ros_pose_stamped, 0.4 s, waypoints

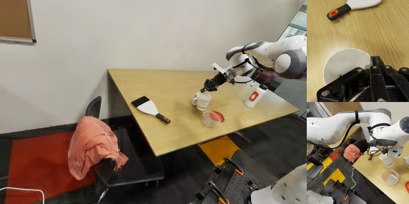R 573 -382 203, 33 55 -77, 82 -57 -6, 3. Camera 287 632 671, 43 -70 -57, -69 -66 28
pose: {position: {x: 0.5729, y: -0.3818, z: 0.2029}, orientation: {x: -0.839, y: -0.426, z: -0.286, w: 0.179}}
gripper: {position: 0.0029}

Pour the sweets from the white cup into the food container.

pose: {position: {x: 0.4562, y: -0.4378, z: 0.1970}, orientation: {x: -0.913, y: -0.402, z: -0.019, w: 0.069}}
gripper: {position: 0.0001}
